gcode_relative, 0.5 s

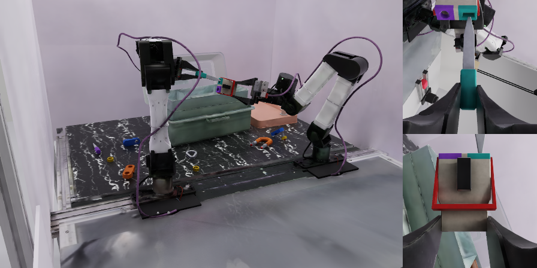R 266 -75 243, 40 89 21, 21 -31 93, 49. L 242 90 320, -5 -95 -29, 22 -30 93, 18. Camera -919 553 583, 86 -35 -37, -38 -93 0

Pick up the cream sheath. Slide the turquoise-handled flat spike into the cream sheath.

T1 G91 G1 X0.7 Y-1.4 Z-0.4 A0.1 B0.1 C-0.5 S5.4
T2 G91 G1 X-3.0 Y1.3 Z-1.4 A0.3 B0.2 C-0.4 S0.0
